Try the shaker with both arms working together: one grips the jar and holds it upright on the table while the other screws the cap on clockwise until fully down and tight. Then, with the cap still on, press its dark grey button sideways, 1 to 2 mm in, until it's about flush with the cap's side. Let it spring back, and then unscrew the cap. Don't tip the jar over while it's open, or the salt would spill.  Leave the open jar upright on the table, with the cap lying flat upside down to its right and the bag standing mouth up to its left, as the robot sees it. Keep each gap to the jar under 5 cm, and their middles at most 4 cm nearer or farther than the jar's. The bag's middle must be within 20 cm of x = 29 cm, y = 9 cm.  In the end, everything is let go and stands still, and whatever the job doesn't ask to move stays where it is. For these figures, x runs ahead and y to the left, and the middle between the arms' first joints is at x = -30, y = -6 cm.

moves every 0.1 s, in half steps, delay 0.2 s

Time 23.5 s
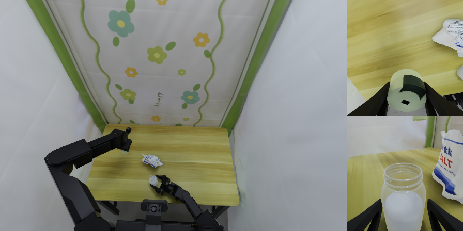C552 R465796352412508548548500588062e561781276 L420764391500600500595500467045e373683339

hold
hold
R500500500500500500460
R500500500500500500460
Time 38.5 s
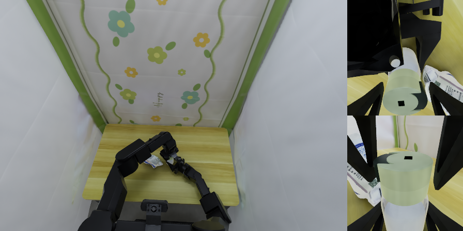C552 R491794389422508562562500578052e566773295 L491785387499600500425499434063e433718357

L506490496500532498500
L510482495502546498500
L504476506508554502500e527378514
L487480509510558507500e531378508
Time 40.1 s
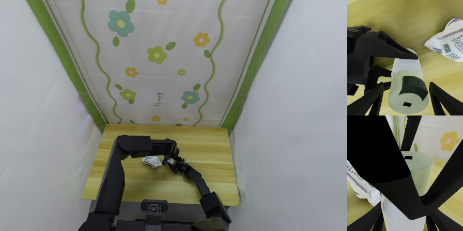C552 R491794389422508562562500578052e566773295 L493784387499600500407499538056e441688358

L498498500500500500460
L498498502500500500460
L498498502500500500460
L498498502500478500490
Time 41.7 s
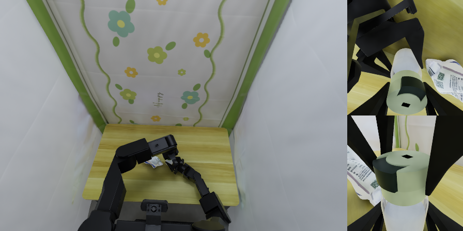C552 R490794388421508561562500579052e566773295 L492784386498600502410499456045e434711358

L504498506498464500490
R504502502 L506498506500462498490
L502500504498460498490e492470506
L502500500498462502490e492462508
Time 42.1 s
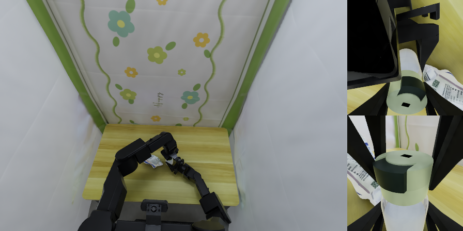C552 R490794388422508562562500578052e566773295 L492784386499600501425500434045e433716357

R494500500 L496496502502464506490
R494498500 L500502498502456504490
R494498500 L498500496500452502490
R492498498 L498498496500474502490
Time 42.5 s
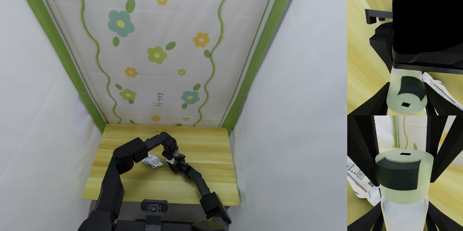C552 R491794389422508562563500578052e567773295 L493783387501600500450500414045e430713358

R492498496 L498496494e498478504
R496498498 L500490498e502466506
L500480498
L502476498
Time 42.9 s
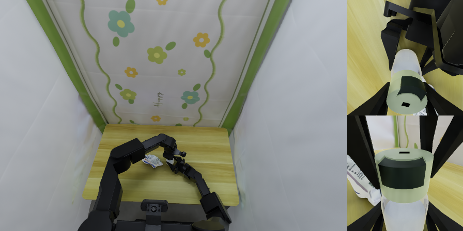C552 R491794388422508562562500579052e567773295 L493783387501600500466500406045e427712358

L502474498
L502466500e502454506
L502456504e502442506
L498464508
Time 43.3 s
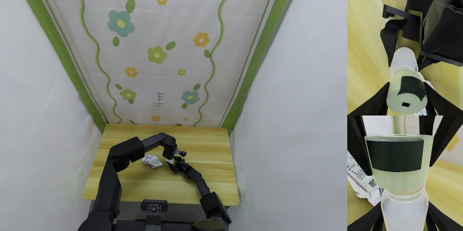C552 R491794389422508562562500578052e567773295 L493779385501600498465499406045e427708358

L500486502
hold
hold
hold
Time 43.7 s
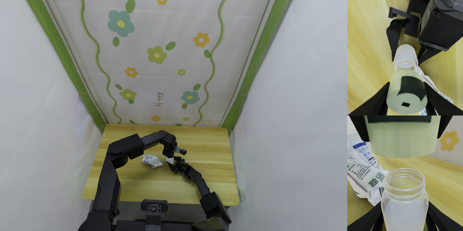C552 R491794389422508562562500578052e567773295 L493774387500600500464500407045e427702359

R498496500500500500532 L502494498499496490490
R500494500500500500532 L504492498499494480490
R500492500502500500529 L498488500498492472490
R500492500502500502509 L500488500498488466490
R517480485 L502492494498488462490
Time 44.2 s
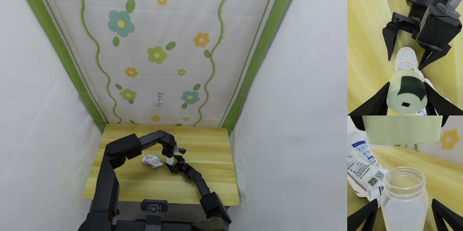C552 R491795389422509562562500578079e567773294 L493773387509600500468503405045e423703359

R534466470 L502492492498490462490
R550444465498498504496 L502490492498490462490
R559428474494500506500 L504488494500490462490
R536440492 L502496492499496478490
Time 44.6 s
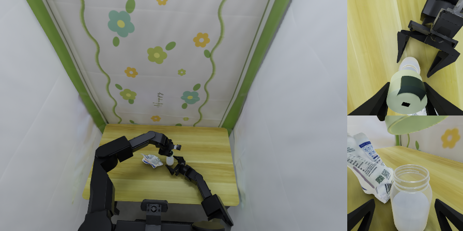C552 R493794384422511561562503579083e569773291 L494770387536593501478509403045e410707356

R516456497493498512500 L502498492499494480490
R506468500477498519500 L508488498498490468490
R514468507475500520500 L500490494498490462490
R513462509475500522500 L490498501498488464490
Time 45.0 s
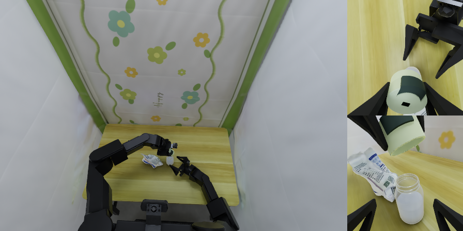C552 R498786381420511559560515579079e575771287 L495767387554584503486512402045e401713353

R509460511475498520500 L498494496498488464490
R507458514477498519500 L504492496500488464490
R507454516477498521500 L502492496498490464490
R507448520477500521500 L498494498498490464490
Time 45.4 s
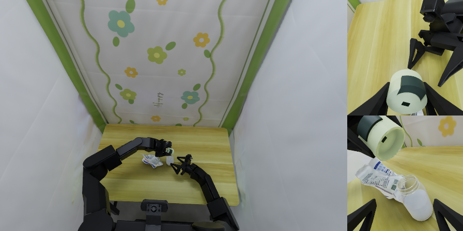C552 R499783380417513555554542572079e575771287 L495765387574566508499513401045e392721348

R505446520477500521495 L494492502500488464490e476556465
R503444516479498521495 L494490500498488464490e480556463
R503444516479498521500 L496490500496488462490
R501444516479498523500 L494490502498488464490
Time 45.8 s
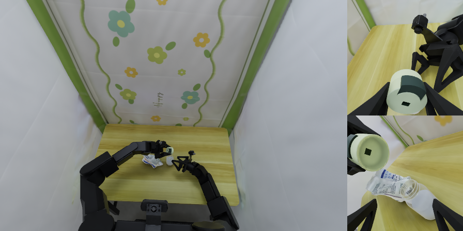C552 R501779382415513551546566560076e575771288 L495762388589544514510511401045e387730342

R499444514479498523500 L490492507500488464490
R497442514477498523500 L490496505498488464490
R495438514479496523500 L490500507496486464490
R495438514479498523500 L489500509498486464490
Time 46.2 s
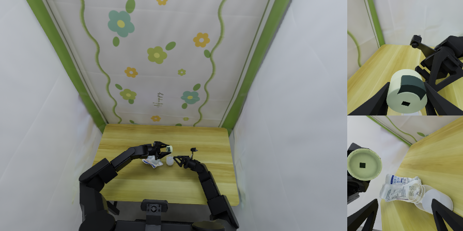C552 R502775383413512547535583543074e575770289 L494758388596518521520506402045e385738336

R495440514479498523500 L494506506499492482490
R495440510479498523500 L500512506
R495442514481498521500 L502504506
R497444512487498519500e483504513 L502502506
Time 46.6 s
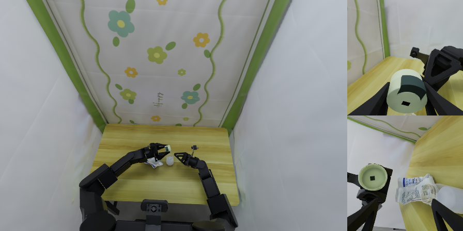C552 R502770384410509543521595523074e574770291 L491757389596500527527500404045e384744331

R497450512489500517500e483506513 L502502506
R497452510491500519495 L502502506
R496454508491498517495 L504502502
R499452512489500515500 L506500500
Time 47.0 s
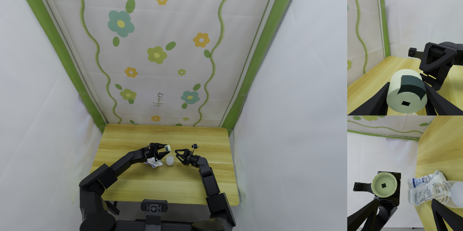C552 R502766385409506541509599507073e572771292 L491757389596500528528500404045e384745331

R497454510495500512500 L506500500
R496458508504500508500
R496468508506500506500e484506507
R496472508506500504500e484506507
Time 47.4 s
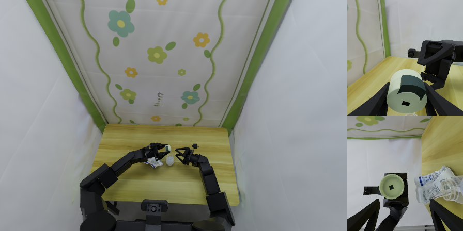C552 R502763386409503540502600497069e571771293 L492757389596500528528500404045e384745332

R496474508506502504500
R498478506
R498480504
R498486504
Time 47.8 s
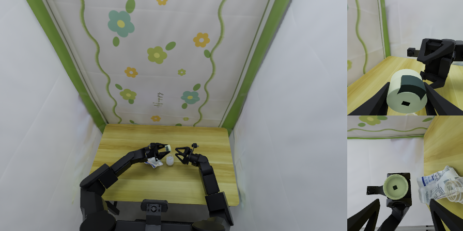C552 R502761386408501540501600498069e570772293 L492757389596500528528500404045e384745332

R498492502
hold
hold
hold
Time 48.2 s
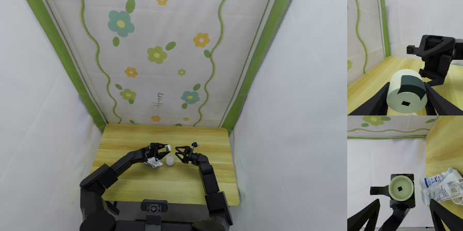C552 R502759387409500541500600500069e569772294 L492758390596500528528500404045e384745332

hold
R480496503
R462494508
R454490507
R466496500
R474504500
R476508503
